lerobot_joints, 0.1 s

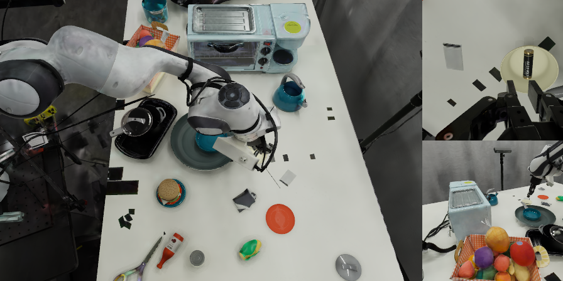R joints 7 69 -28 -64 41 145 -61, 816 -163 91, 31 -6 -95, -48 85 -21, 22. Camera 519 -478 935, 17 42 -89, 93 -37 1
{"j1.pos": 6.9, "j2.pos": 69.1, "j3.pos": -28.2, "j4.pos": -63.8, "j5.pos": 40.6, "j6.pos": 144.8, "j7.pos": -60.8, "grip.pos": 25}

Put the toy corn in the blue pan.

{"j1.pos": 6.1, "j2.pos": 61.3, "j3.pos": -30.3, "j4.pos": -74.2, "j5.pos": 41.0, "j6.pos": 142.7, "j7.pos": -63.7, "grip.pos": 25}
